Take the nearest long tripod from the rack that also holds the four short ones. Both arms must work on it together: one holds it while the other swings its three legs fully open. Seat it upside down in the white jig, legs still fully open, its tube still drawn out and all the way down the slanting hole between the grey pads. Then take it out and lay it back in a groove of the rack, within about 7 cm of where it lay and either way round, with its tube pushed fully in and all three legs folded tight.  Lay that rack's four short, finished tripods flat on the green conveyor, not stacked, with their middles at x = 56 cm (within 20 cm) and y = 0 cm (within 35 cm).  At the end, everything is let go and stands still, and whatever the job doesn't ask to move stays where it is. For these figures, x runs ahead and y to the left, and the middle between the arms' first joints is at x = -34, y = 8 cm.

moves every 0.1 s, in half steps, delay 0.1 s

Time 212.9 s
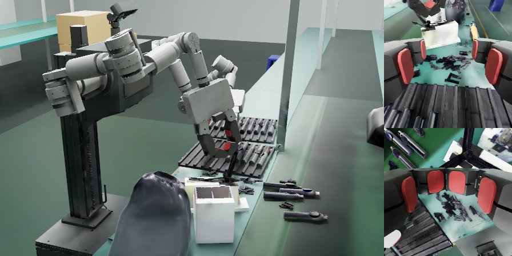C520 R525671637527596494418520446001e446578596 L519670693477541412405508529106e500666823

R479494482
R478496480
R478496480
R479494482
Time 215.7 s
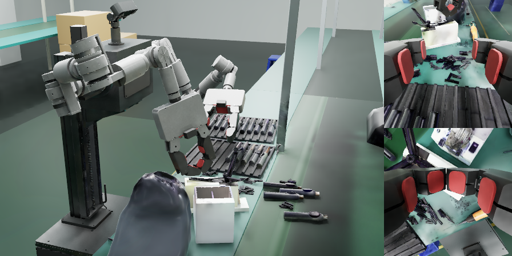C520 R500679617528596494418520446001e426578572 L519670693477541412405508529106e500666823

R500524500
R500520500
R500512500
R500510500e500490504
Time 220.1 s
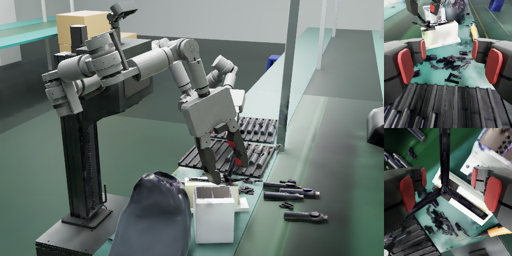C520 R526671610530595497420523444106e434577580 L519670693477541412405508529106e500666823

R504504500
R504504499
R504504499
R504504499
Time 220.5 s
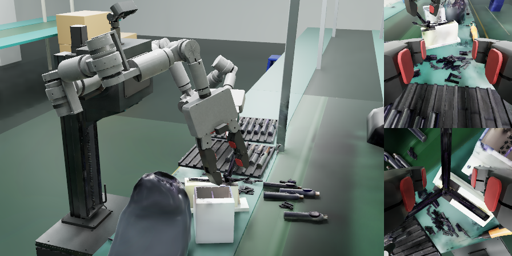C520 R527672610530595497420523444106e435577580 L519670693477541412405508529106e500666823

R504504500
R504504500499498498500
R504504499
R504502499
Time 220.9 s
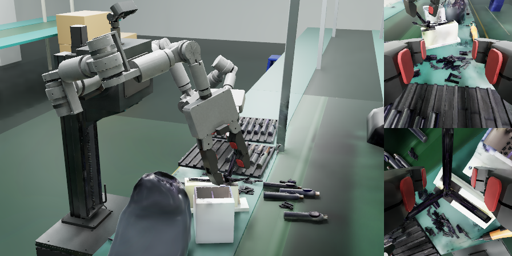C520 R528673610531595497421524444106e435578580 L519670693477541412405508529106e500666823

R504502499
R504504500
R502504499
R500502500
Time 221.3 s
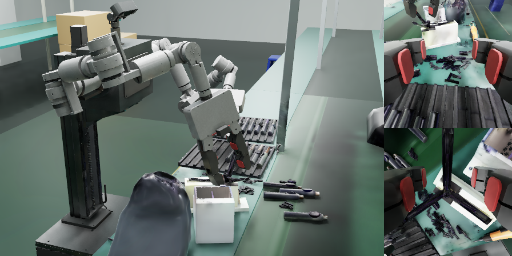C520 R528673610531595497421524444106e435578580 L519670693477541412405508529106e500666823

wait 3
R496494501498488501491
R493486505494476502491
R484490510492472503483
R478496515493472505483
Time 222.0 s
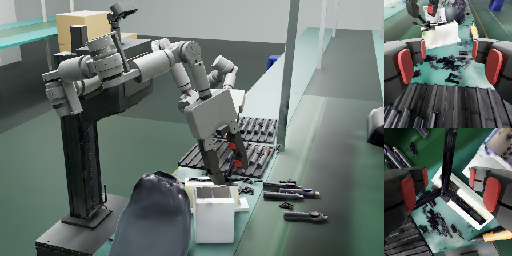C520 R528673610530595498426522436101e435578580 L519670693477541412405508529106e500666823

R476502517493474505483
R476506517492478503483
R480506514494482502485
R480508514496482501483
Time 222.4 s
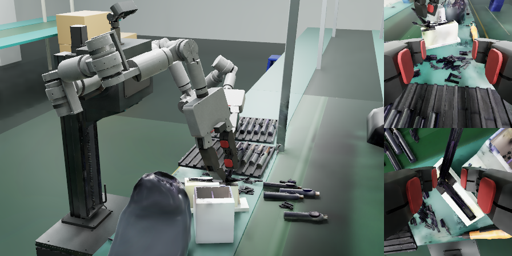C520 R523673614528596499440516422037e434577580 L519670693477541412405508529106e500666823

R480512514494480502496
R480512514495480504483
R488506509497490503496
R488510509496490501500
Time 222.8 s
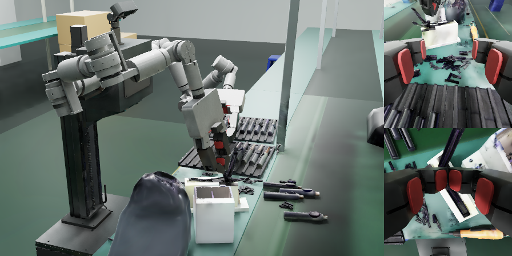C520 R519674616526596499450513414002e434578579 L519670693477541412405508529106e500666823

R483516513496482501500
R482516515494480502498
R488520513494482502499
R490524512495482504499
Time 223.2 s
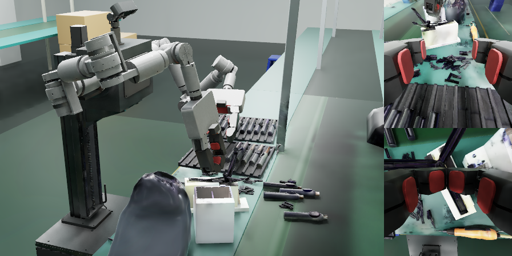C520 R516677619525597499460509409001e434578579 L519670693477541412405508529106e500666823

R493520509497484503499
R498520507498492501499
R505524507
R506518504
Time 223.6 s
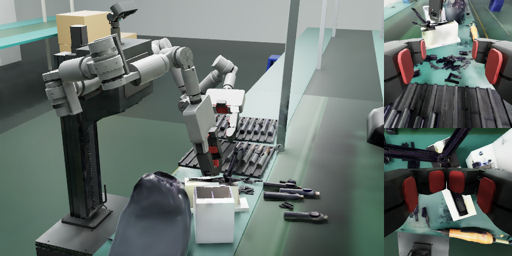C520 R515682621524597499469506405001e435580579 L519670693477541412405508529106e500666823

R509504501
R513496501
R513496501
R511496500
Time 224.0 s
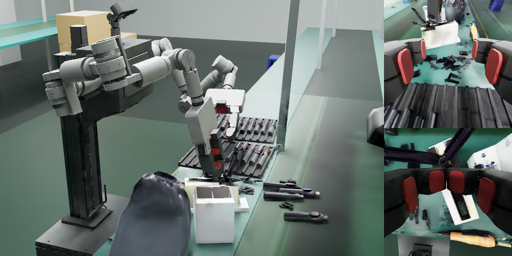C520 R517683621524597499469506405001e436581580 L519670693477541412405508529106e500666823

R508498499
R506498500
R492494501
R478492499
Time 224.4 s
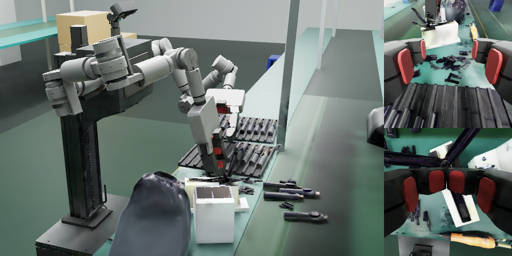C520 R519682621524597499469506405001e437581582 L519670693477541412405508529106e500666823

R472492500
R483494500
R483494500
R477490500
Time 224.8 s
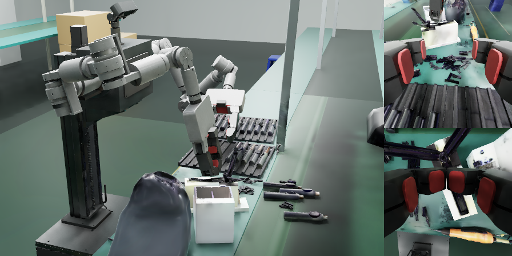C520 R514681621524597499469506405001e435579579 L519670693477541412405508529106e500666823

R472488500
R472488500
R483494500
R483496500
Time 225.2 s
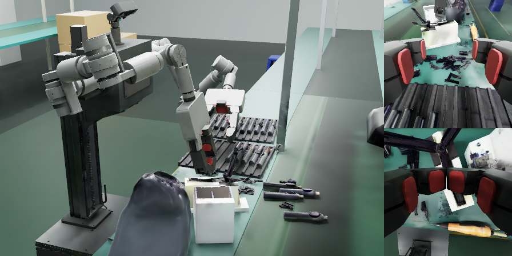C520 R509679621524597499469506405001e432578577 L519670693477541412405508529106e500666823

R477494500
R472492500
R480494499
R483504500
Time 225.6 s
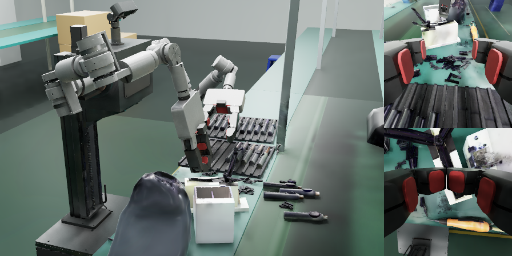C520 R505678621524597499469506405001e429577575 L519670693477541412405508529106e500666823

R481512501
R489518500
R497520499
R500518500
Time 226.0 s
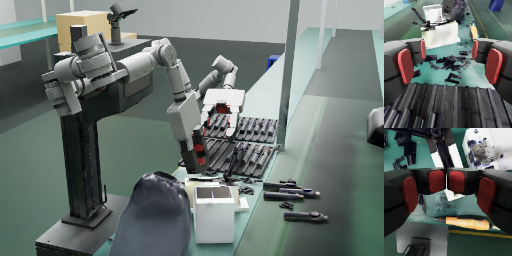C520 R502680621524597499469506405001e428577574 L519670693477541412405508529106e500666823

R500514500
R500510500
R500506500e498494501
R502492499502506499499e497486503
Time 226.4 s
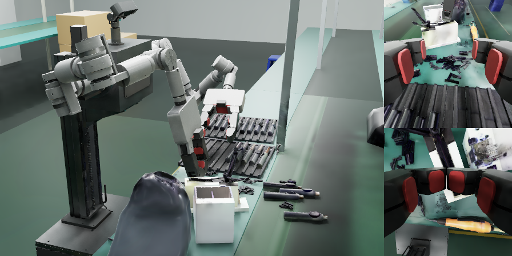C520 R502683621524597499469506405001e428578573 L519670693477541412405508529106e500666823

R506478498502510499499
R508472497502510499499
R506472498504510499499
R504478499504508499499
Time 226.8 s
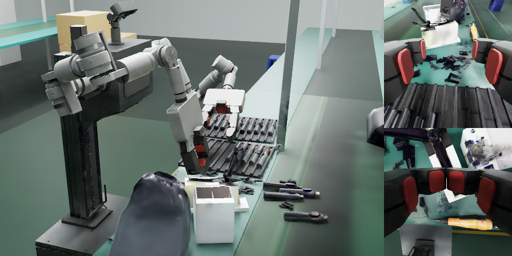C520 R503679621524597499463508407001e427576574 L519670693477541412405508529106e500666823

R509482497502510499499
R514480493502512499499
R516478492504512499499
R517478494504512500499
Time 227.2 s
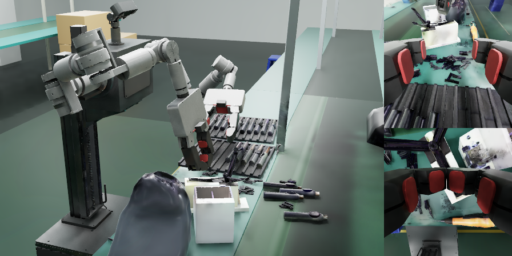C520 R505675620525597499456510411001e427574575 L519670693477541412405508529106e500666823

R521484492503512501540
R522488490502512499540
R522488490504512499540
R524488489504512499540
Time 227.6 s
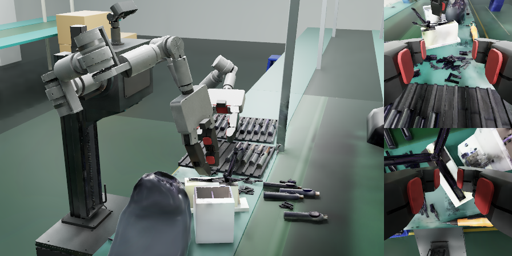C520 R509671618525597499448512415039e429573577 L519670693477541412405508529106e500666823

R514492493502508499540
R515496494502508499533
R522496490502510499538
R526496488502512499512
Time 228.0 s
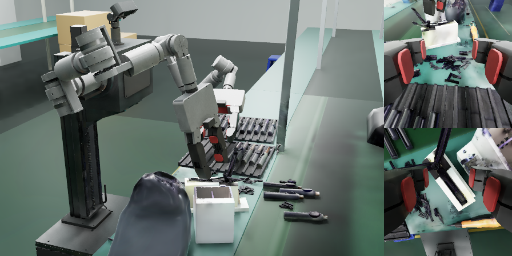C520 R514669616526597499442514419101e430573578 L519670693477541412405508529106e500666823

R524496489502512499500
R515498494502508499500
R517500494502508499500
R521502492502510499500
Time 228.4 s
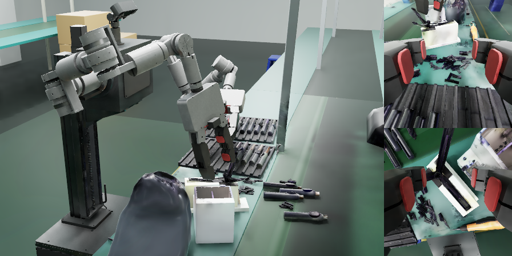C520 R518669614526596498437516424106e432573579 L519670693477541412405508529106e500666823

R522502490502510499500
R518502491504510499500
R516502492504510499500
R509502497
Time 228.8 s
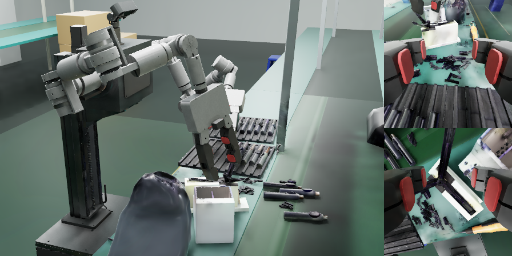C520 R522669612527596498431518429106e434574581 L519670693477541412405508529106e500666823

R509504497500504500500
R511504496501506502500
R513504495502508499500
R511504496502506499500
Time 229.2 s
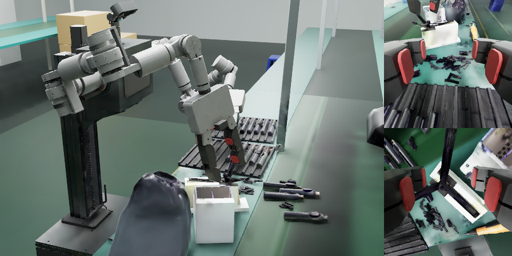C520 R524669612527596498429518432106e435575582 L519670693477541412405508529106e500666823

R510504498502506499500
R508504497502506499500
R508504497
R508504497500504500500
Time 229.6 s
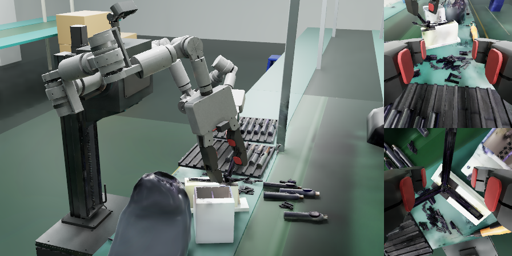C520 R526670611527596498426520436106e436575582 L519670693477541412405508529106e500666823

R504502499
R504502499502504499500
R504504499
R504506499502504499500
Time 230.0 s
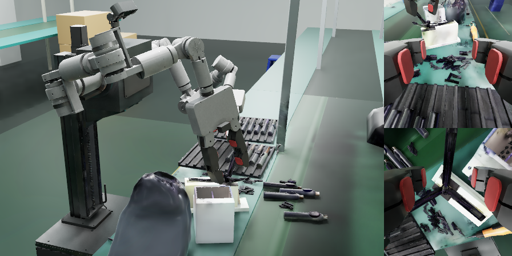C520 R527671611527596498424520438106e436576583 L519670693477541412405508529106e500666823

R504504499500506500500
R502504499
R502504499500504500500
R504504499
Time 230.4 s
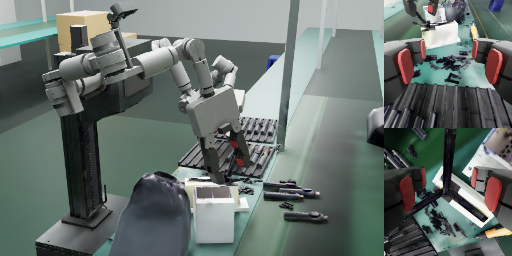C520 R528672610528596497422521441106e437576583 L519670693477541412405508529106e500666823

R504504499502504499500
R502504499
R502504499502504499500
R504504499
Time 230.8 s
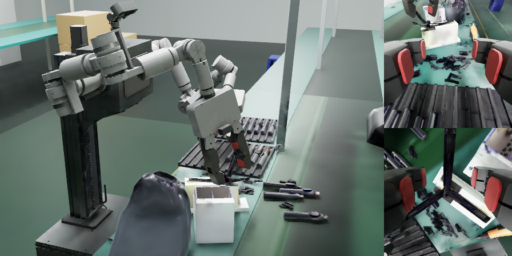C520 R529673610528596498421522443106e437577583 L519670693477541412405508529106e500666823

R504502499500504500500
R503504501
hold
hold
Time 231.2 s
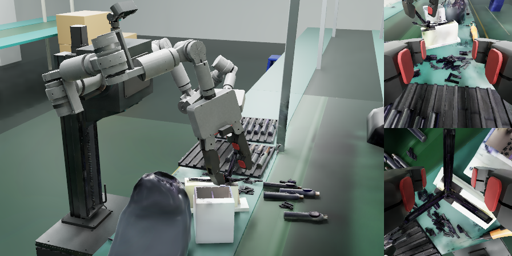C520 R529673610528596497420522444106e437577583 L519670693477541412405508529106e500666823

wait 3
R502506499501500497495
R504514500500500494495
R503514501499500492507
R503512501500498494484
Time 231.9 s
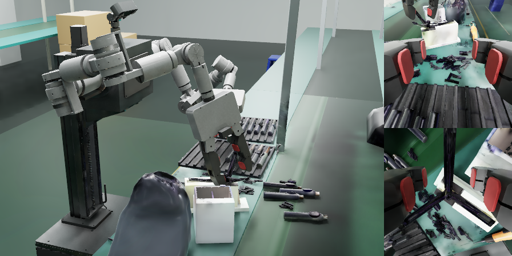C520 R530675610531595497420524444102e436578581 L519670693477541412405508529106e500666823

R504510500500500496484
R503510501500500496515
R501508502499500498495
R502508499500500500487
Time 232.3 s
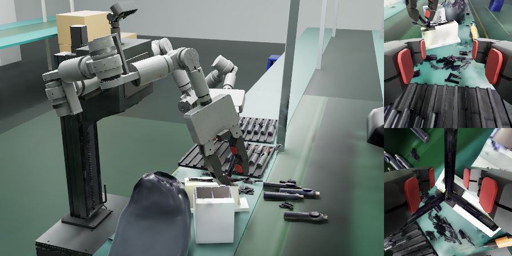C520 R530677611534594498422527444079e434579579 L519670693477541412405508529106e500666823

R504508499500500500484
R502508499500500500496
R502504499500500500506
R502504499500500500484
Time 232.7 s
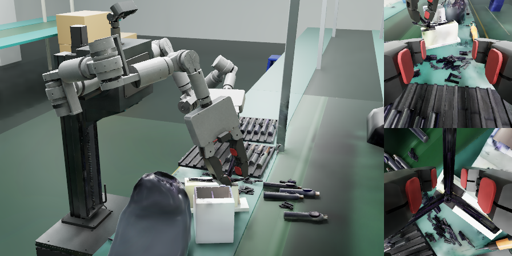C520 R531679611534594498421527444062e434580578 L519670693477541412405508529106e500666823

R502504499500500500484
R502504499500500500490
R503504501500500500484
R501504502500500500492
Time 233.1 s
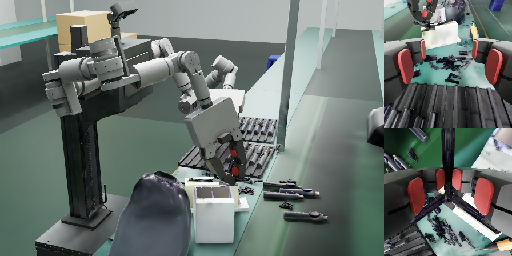C520 R531680611534594498421527444014e434580579 L519670693477541412405508529106e500666823

R502502499500500500492
R502502499
R500506500
R502504499
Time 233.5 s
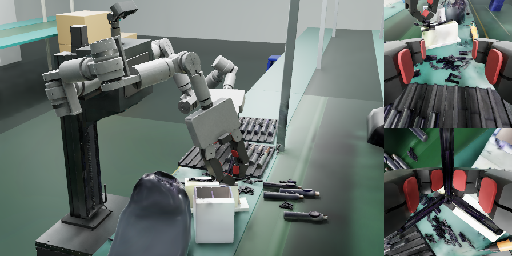C520 R531680611534594498421527444003e435581579 L519670693477541412405508529106e500666823

R502502499
R502504499
R503504501
R503506501
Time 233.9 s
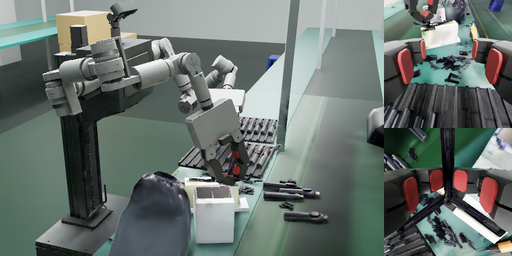C520 R532681611534594498421527444003e435581579 L519670693477541412405508529106e500666823

R502504499
R500504500
hold
hold
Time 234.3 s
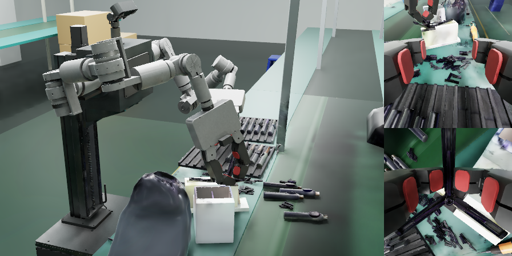C520 R532682611534594498421527444002e435581579 L519670693477541412405508529106e500666823

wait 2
R500496500
R497492499
R496486500
R494482500
R491476499
R489474500
R493478498
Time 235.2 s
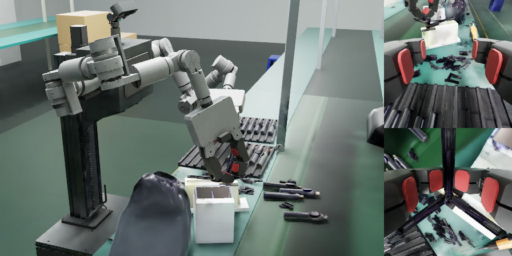C520 R531678610533594497421526444002e434580579 L519670693477541412405508529106e500666823

R493478498
R491474499
R491472499
R494482502
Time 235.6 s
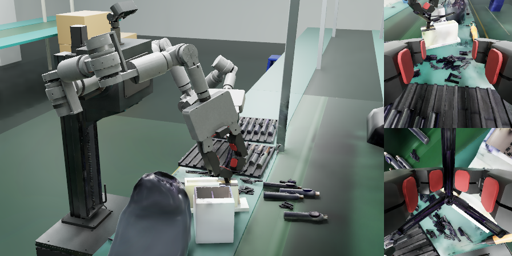C520 R529673610533594497421526444002e433577579 L519670693477541412405508529106e500666823

R494482500
R491476499
R491472499
R492478501
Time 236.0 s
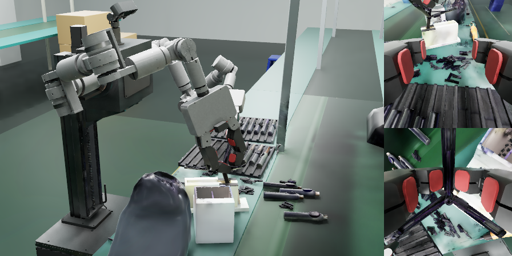C520 R528669610533594497421526444002e432575579 L519670693477541412405508529106e500666823

R492478501
R491474499
R491472499
R492476501
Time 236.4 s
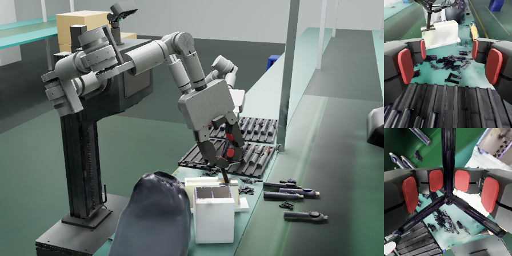C520 R526664610533594497421526444002e431573579 L519670693477541412405508529106e500666823

R491476499
R491474499
R491472499
R491476499
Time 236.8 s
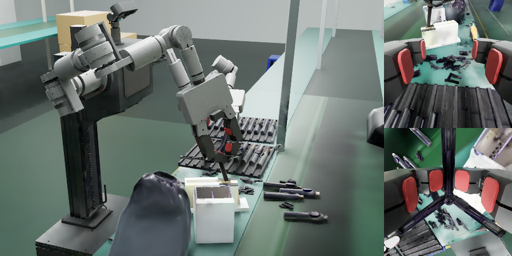C520 R524658610533594497421526444002e429570579 L519670693477541412405508529106e500666823

R496488500
hold
hold
hold
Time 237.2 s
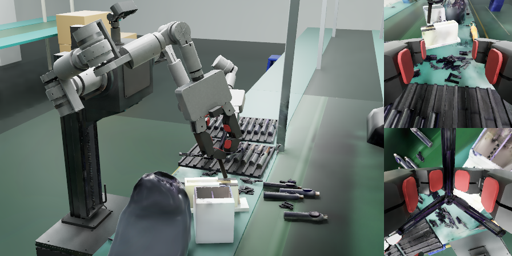C520 R523656610533594497421526444002e429569580 L519670693477541412405508529106e500666823

R496498512506508504498
R494498524512516508498
R493500522511516507498
R494500524510512505498
R493500526508512505498
